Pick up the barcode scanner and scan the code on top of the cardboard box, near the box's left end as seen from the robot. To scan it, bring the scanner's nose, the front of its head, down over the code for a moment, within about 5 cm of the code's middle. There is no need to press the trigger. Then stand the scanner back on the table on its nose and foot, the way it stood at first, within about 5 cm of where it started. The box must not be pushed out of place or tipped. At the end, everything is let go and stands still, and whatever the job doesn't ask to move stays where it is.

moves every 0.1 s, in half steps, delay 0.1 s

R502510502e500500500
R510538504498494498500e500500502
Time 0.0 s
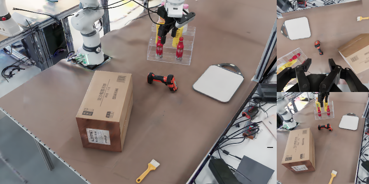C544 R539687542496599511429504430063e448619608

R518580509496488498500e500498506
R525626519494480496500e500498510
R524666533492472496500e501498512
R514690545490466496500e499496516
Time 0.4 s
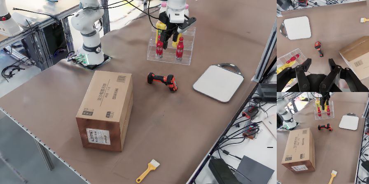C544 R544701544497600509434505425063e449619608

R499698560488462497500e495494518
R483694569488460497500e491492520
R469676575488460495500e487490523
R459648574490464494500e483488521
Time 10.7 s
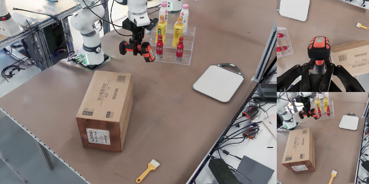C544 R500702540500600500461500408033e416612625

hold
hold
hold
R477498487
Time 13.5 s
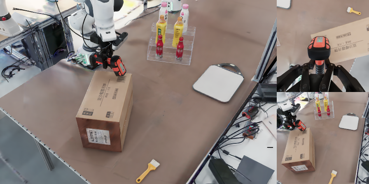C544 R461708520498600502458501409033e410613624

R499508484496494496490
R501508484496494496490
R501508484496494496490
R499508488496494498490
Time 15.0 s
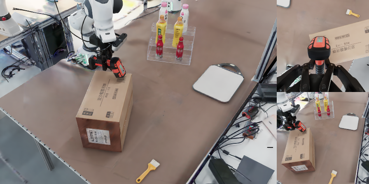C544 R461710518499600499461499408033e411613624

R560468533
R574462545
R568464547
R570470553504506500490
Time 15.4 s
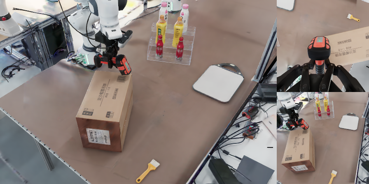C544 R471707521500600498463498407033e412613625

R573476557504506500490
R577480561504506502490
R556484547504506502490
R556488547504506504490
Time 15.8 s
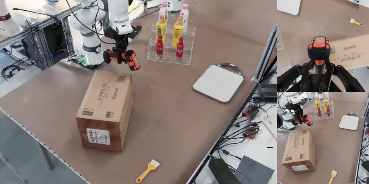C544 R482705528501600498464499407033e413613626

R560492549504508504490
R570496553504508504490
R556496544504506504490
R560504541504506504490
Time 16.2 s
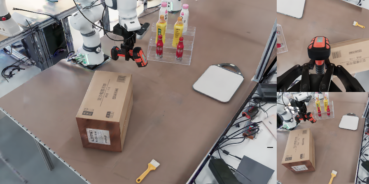C544 R492705534501600498463499407033e414613626

R564510541504506504490
R576514545504506504490
R562510533502506502490
R567516531502506502490
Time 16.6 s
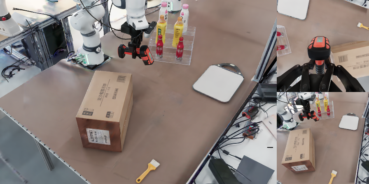C544 R500707541500600500464500407033e417612625

R569522531500508502490
R580528536500508502490
R563522527500506502490
R565528529500506502490
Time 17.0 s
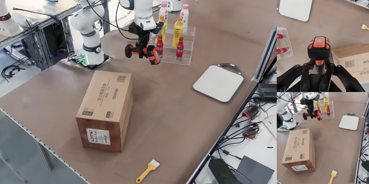C544 R509711546500600500463500407033e421612623

R567534529500506500490
R574540533500506500490
R559532527502506502490
R557540527502506502490
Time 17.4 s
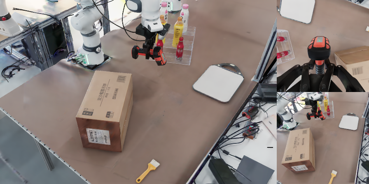C544 R518717551500600500463500407033e426613621

R559548525500506502490
R565556529500506500490
R553544524500506502490
R549552524500506502490
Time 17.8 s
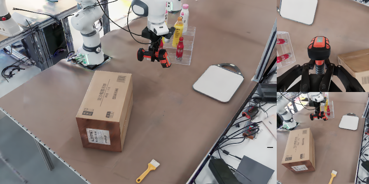C544 R525724555500600500463500407033e432613618

R547560524500506502490
R551570526500506500490
R541556522500506502490
R535564520500506502490
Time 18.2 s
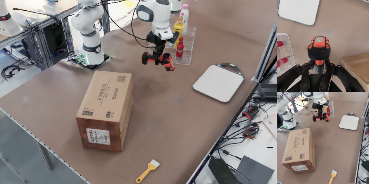C544 R531733558500600500463500407033e438615616

R533570519500506502490
R535580518500506500490
R527564517500506502490
R521570517500506502490
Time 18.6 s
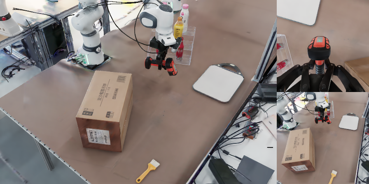C544 R536744559500600500463500407033e445617613

R519576517500506502490
R519586515500506500490
R513568515
R509570514
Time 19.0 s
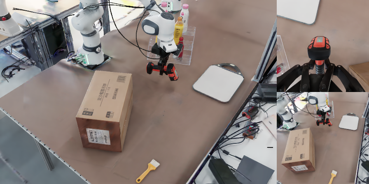C544 R538755560501600500463500407033e451620610

R507566514
R507564514
R505556514
R505548514
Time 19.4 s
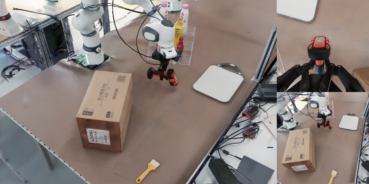C544 R539764560501600500463500407033e457623607

R505540512
R503534512
R502528510
R502524510
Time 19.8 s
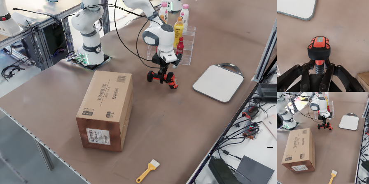C544 R539770561501600500463500407033e460625605

R502520510
R502518510
R502518510
R502518510
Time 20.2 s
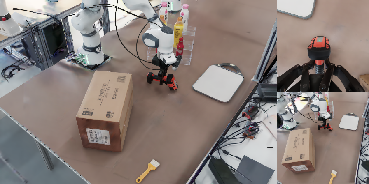C544 R539773561501600500462500407033e462626604

R502514510
R502508510
R502504510
R504502510
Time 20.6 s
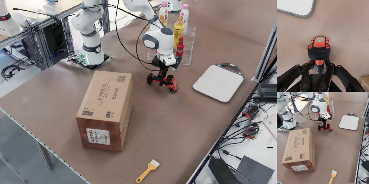C544 R539774561501600500462500407033e462627604

R504500510
R504500510
R502502510
R500502506
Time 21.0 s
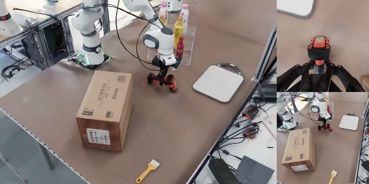C544 R539774562501600500461500408033e463627604

hold
R496500496
R496500496
R498500496
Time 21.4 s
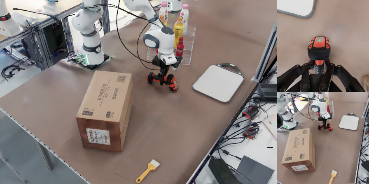C544 R539774562500600500460500408033e463627605

hold
hold
hold
R500500502500500502530
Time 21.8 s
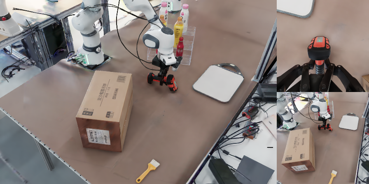C544 R539774562500600500460500408033e463627605

R500500502500500502530
R500500502500500502530
R496502502500500502524
R492504502502500502518
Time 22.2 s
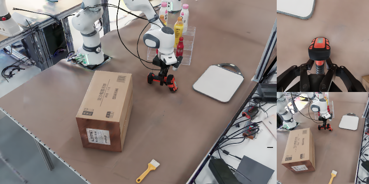C544 R540774562501600499461500408052e463627605

R492504500502500502511
R494504500
R496502500
hold
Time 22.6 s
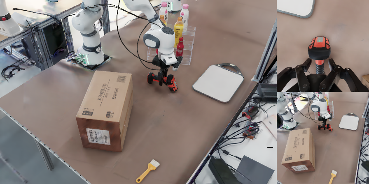C544 R539774562500600500460500408063e463627605

hold
hold
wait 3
R500472502
R500444502
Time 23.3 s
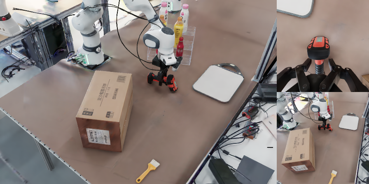C544 R539774562500600500460500408063e462626605

R500402502
R500368502
R498350504
R494348504
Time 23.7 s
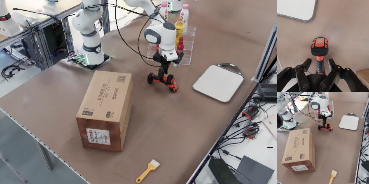C544 R540761561499600501460500408063e457623608

R490370506
R490394504
R490434504
R492466502
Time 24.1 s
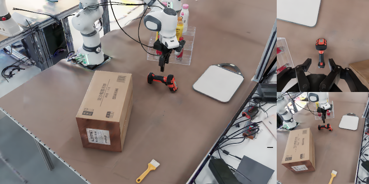C544 R540744562500600501460501408063e448618612

R494486502
R496496500
R496496500
R496496500
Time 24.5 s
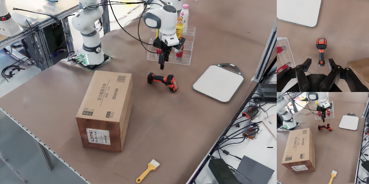C544 R540742562500600501460501408063e447618613

R496496500
R496496500
R496496500
R496496498
R496496498
R496498498
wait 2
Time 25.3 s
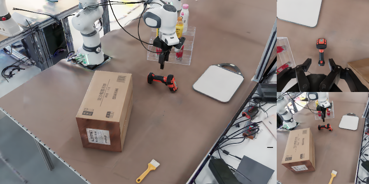C544 R539742562500600500461500408063e446617613

hold
hold
hold
hold
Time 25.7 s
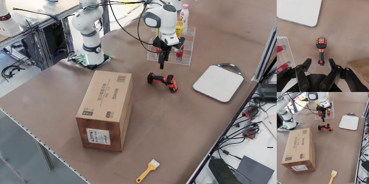C544 R539742562500600500461500408063e446617613

hold
hold
hold
hold
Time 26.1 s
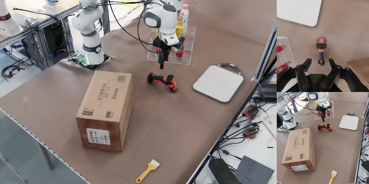C544 R539742562500600500461500408063e446617613

hold
hold
hold
hold
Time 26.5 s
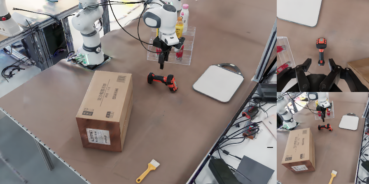C544 R539742562500600500461500408063e446617613

hold
hold
hold
hold
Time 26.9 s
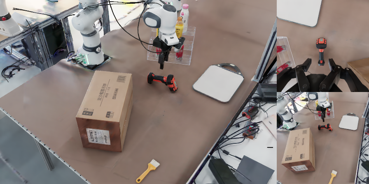C544 R539742562500600500461500408063e446617613

done
